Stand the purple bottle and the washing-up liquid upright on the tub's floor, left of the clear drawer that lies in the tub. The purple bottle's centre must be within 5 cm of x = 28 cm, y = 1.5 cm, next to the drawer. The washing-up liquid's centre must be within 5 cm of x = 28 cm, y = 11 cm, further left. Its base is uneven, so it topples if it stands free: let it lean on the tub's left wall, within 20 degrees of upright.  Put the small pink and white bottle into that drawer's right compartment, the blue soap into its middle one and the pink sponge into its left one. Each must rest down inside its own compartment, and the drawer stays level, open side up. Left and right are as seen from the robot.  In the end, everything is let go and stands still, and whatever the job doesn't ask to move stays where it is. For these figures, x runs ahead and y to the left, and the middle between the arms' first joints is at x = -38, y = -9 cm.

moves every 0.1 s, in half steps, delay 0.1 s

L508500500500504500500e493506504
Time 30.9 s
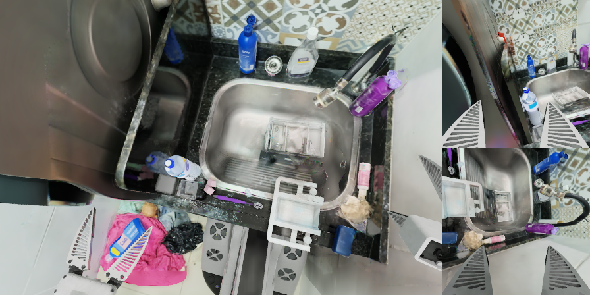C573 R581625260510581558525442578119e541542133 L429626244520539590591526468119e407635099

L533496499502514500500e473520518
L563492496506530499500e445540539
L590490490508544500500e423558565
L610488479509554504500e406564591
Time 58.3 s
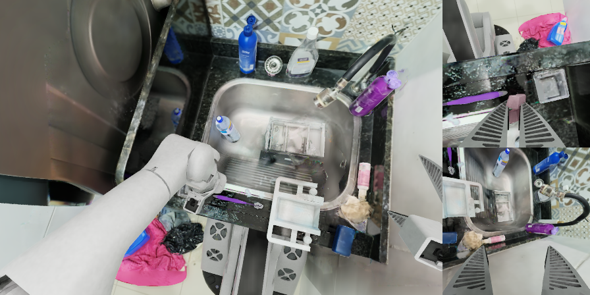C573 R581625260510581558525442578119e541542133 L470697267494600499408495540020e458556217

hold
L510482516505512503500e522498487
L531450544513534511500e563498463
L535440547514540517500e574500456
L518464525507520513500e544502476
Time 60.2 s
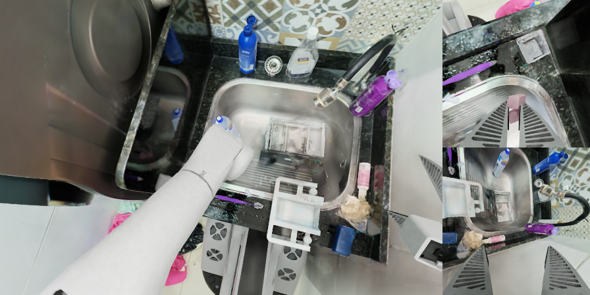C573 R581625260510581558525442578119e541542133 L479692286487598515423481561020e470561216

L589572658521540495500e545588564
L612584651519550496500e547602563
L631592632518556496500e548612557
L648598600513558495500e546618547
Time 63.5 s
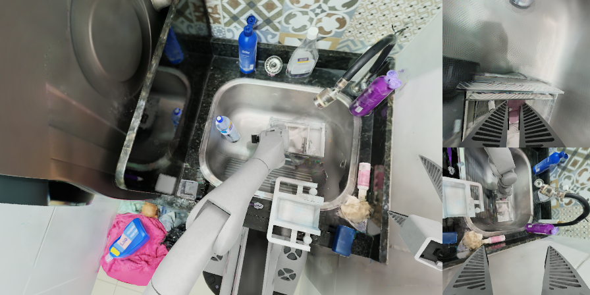C573 R581625260510581558525442578119e541542133 L538750327521592534498466594020e490626235

hold
hold
L500500500500500500516
L500500500500500500516
L500500500500500500511
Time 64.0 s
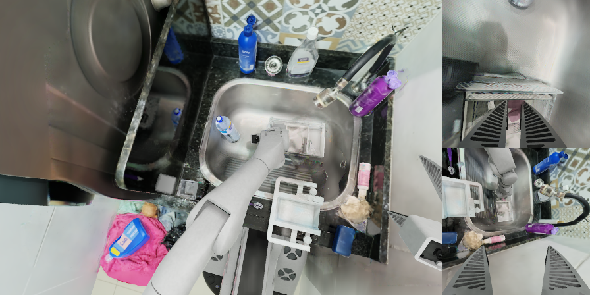C573 R581625260510581558525442578119e541542133 L538750327521592534497465594029e490625235

Le488490511
L500486500e485476516
L489478505
L501468504
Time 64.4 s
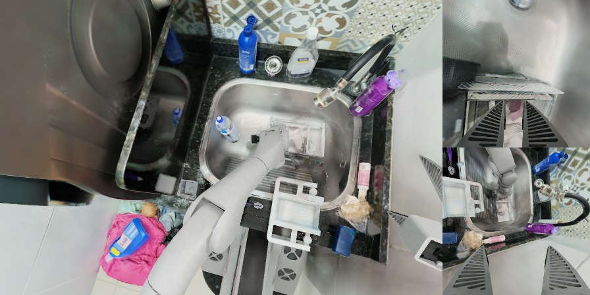C573 R581625260510581558525442578119e541542133 L537749327520592534497466594034e488623236

L507464503
L506462501
L508462500e482462512
L509462502e480466513
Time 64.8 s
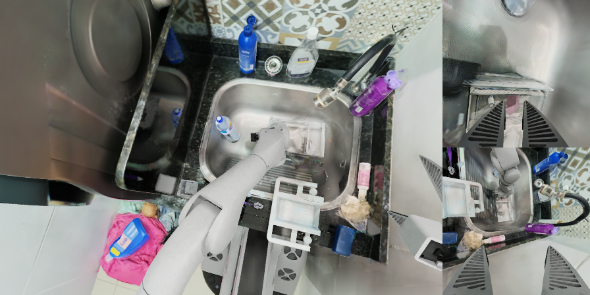C573 R581625260510581558525442578119e541542133 L537743327520592534498466594034e487617237

L497466507
L503464503
L509474502
L511484502
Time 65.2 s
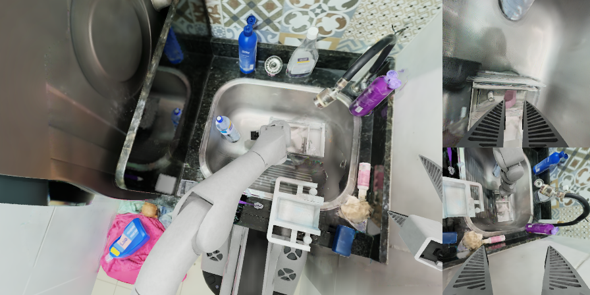C573 R581625260510581558525442578119e541542133 L536738327520592534497466594034e485612239

L510492500
L510494500
L510494500
L504496501
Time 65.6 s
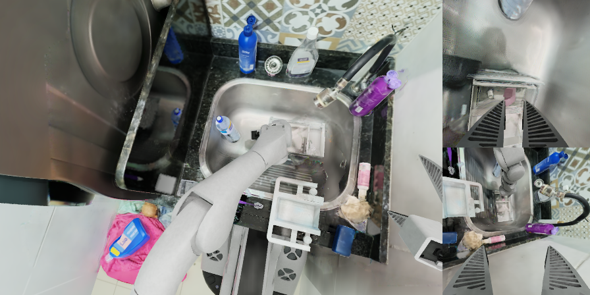C573 R581625260510581558525442578119e541542133 L537737327520592534497466594034e485612239

hold
hold
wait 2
L489484513502496500500e494488501
L458444540504488499500e483462506
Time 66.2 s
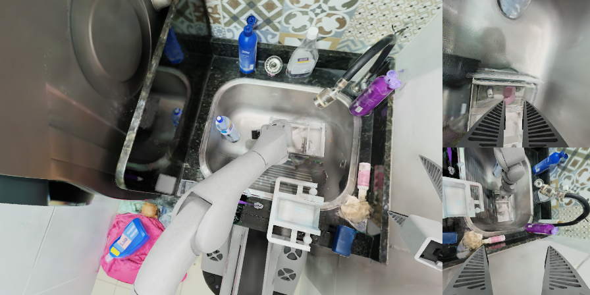C573 R581625260510581558525442578119e541542133 L537737328520592535497465594034e484610239

L420392574507478496500e466428506
L385346596511468493500e451398503
L368314596514464491500e441380493
L363304581513462487500e436376482
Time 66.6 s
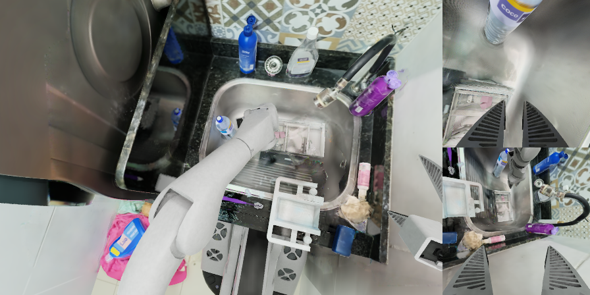C573 R581625260510581558525442578119e541542133 L520716341516589542481461590034e478597239

L376316557511464483500e436386473
L406350538509470484500e446410471
L441402520506480488500e465444479
L475456506503492495500e485474489
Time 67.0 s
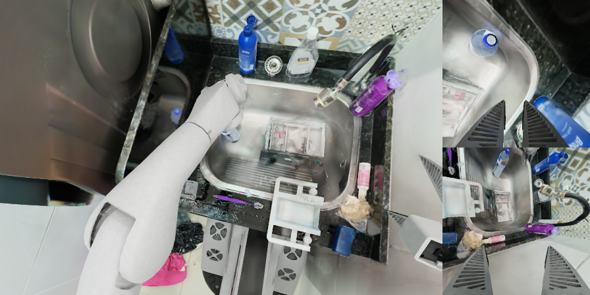C573 R581625260510581558525442578119e541542133 L498685351514585551458459581034e467578235

L494488501
hold
hold
hold
